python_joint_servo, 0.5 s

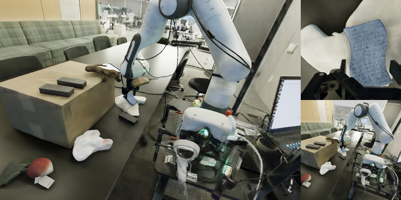R joints -6 42 -12 -122 23 168 -7, 517 -215 79, 5 -7 -100, 50 87 -4, 74. Camera 175 671 644, 17 -84 -52, -95 -29 14
arm.servo_j([-0.105, 0.739, -0.218, -2.128, 0.398, 2.924, -0.128])
arm.gripper.move(0.074)

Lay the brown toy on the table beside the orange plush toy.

arm.servo_j([-0.030, 0.430, -0.319, -2.230, 0.224, 2.704, -0.263])
arm.gripper.move(0.089)
